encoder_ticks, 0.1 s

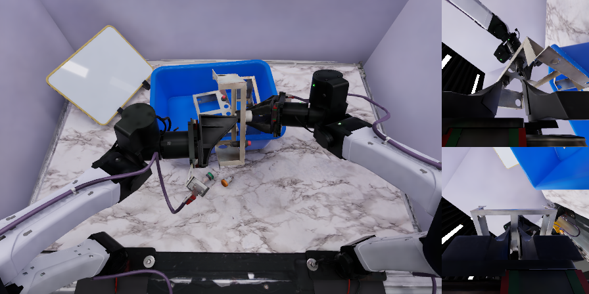R joints 21 87 55 11 -54 107, 303 -21 252, 22 95 -22, -60 -4 -80, 15. L joints -33 68 39 24 51 115, 255 14 281, 11 -99 -7, 34 11 -93, 49. Camera -24 32 715, 47 0 -89, 1 -100 1
2282,3035,2669,2172,1429,3268,15,1673,2823,2486,2320,2628,3359,49

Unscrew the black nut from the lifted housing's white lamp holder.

2282,3035,2669,2173,1430,3264,0,1669,2824,2508,2323,2617,3359,50
